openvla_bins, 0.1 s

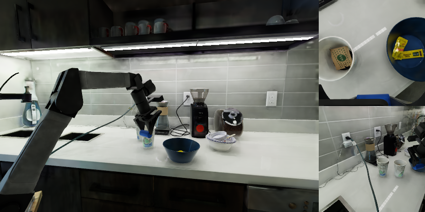R -64 122 622, 33 85 40, 72 5 -70, 57. Camera 315, -1 -99 -11

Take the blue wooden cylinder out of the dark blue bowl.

121 130 132 131 128 127 176
